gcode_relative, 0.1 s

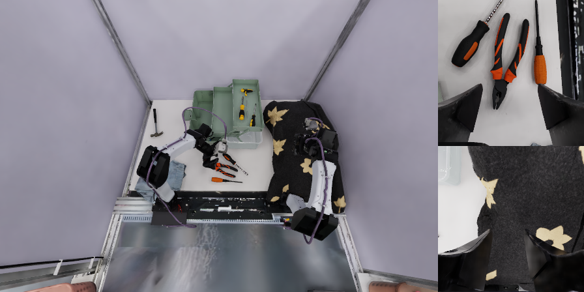R 250 -358 212, 71 3 -71, 6 -100 1, 49. L 228 67 93, -20 -65 -73, -98 13 15, 82. Camera -177 29 982, 49 2 -87, 1 -100 -2

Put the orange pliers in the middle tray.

T1 G91 G1 X0.0 Y0.0 Z0.0 A0.0 B0.0 C0.0 S49.7
T2 G91 G1 X-0.4 Y-2.3 Z-4.5 A-1.6 B-1.0 C-1.7 S83.5
